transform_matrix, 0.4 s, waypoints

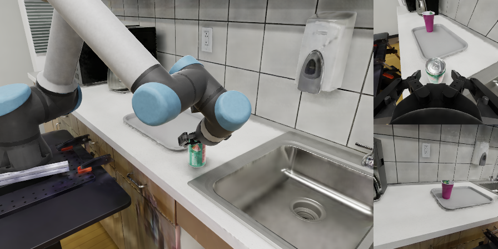R 424 -323 89, 31 69 -65, 91 -41 0, 85. Camera -69 -855 467, 59 70 -40, 77 -64 0
matrix: 0.263 0.913 0.312 0.424 0.594 -0.408 0.693 -0.323 0.760 0.003 -0.650 0.089; gripper: 0.085

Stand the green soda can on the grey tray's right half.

matrix: 0.262 0.913 0.313 0.429 0.588 -0.408 0.698 -0.308 0.765 0.001 -0.644 0.081; gripper: 0.043
